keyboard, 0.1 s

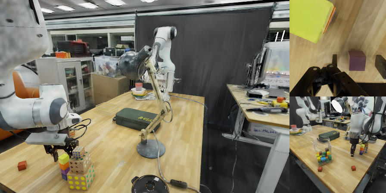R -351 469 523, -1 100 -1, -100 0 3, 65. Camera 490, 1 30 95, 100 -2 0

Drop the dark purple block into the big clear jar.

> x40
